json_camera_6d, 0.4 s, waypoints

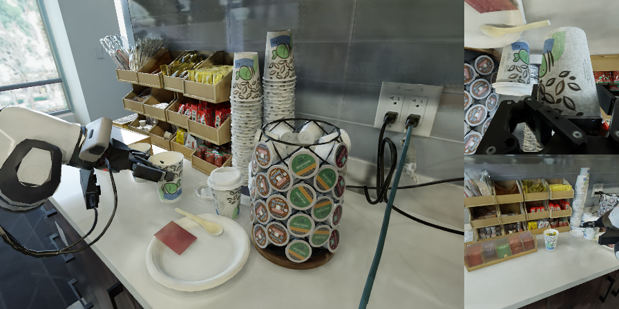R -166 41 687, 74 29 61, -53 -32 79, 79. Camera 453, -4 -90 -42
{"arm": {"position": [-0.166, 0.041, 0.687], "rotation": [-0.422, 0.902, 0.087, -0.527, -0.323, 0.786], "gripper": 0.079}}

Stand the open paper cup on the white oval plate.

{"arm": {"position": [-0.078, 0.096, 0.556], "rotation": [-0.482, 0.836, 0.261, -0.220, -0.404, 0.888], "gripper": 0.080}}
